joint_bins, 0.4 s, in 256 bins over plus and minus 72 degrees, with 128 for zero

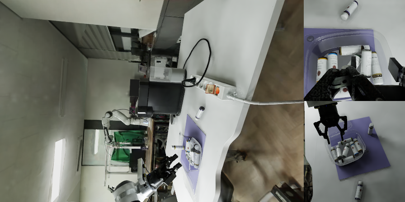R joints 32 29 -9 -122 -54 125 -35, 522 65 101, 17 -71 -69, -98 -21 -2, 57. Camera 50 -497 308, 88 47 -10, -7 -9 -99

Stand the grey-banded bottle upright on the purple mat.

128 128 128 128 128 128 128 163
